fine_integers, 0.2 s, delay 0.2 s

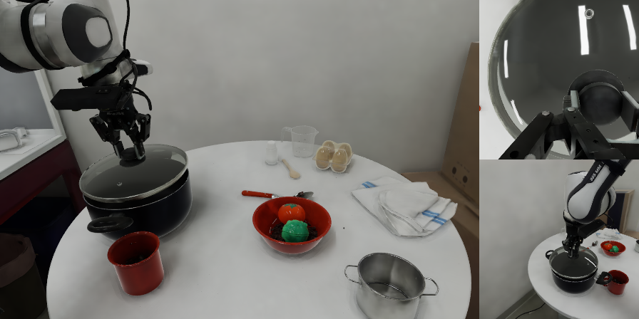R 567 181 178, 6 1 -100, -30 95 -1, 44. Camera 148 -364 453, 77 47 -44, 49 -87 -7
56666,18070,17823,-4720,30408,32,4435

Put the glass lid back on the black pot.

56430,17997,16513,-4658,30159,193,479
